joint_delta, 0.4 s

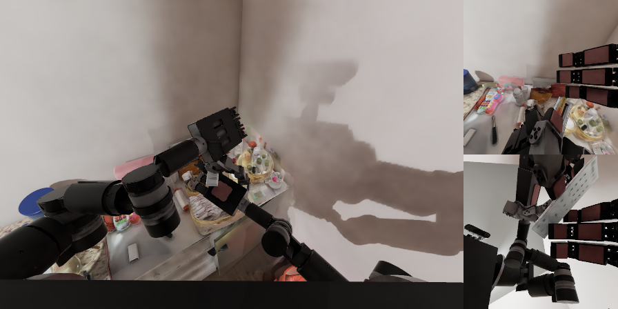R joints 122 -98 -136 -70 -117 -11 -70, 509 61 374, 76 13 64, -19 98 3, 14, tips -23 91 164, -23 132 160, -38 118 105, -36 140 83. L joints 26 97 -11 -102 5 72 -14, 562 64 412, 16 -34 -93, -99 -6 -14, 38, tips -23 -98 158, -20 -148 162, -39 -156 128, -37 -174 102. Torso joints 26. Base. Camera 111 -2 862, 68 -1 -73, 0 -100 1

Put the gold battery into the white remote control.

R500500500500500500500498t500500500i499501501m500500500r500499499 L503496502499502492500499t500500500i500500500m500499500r500500500
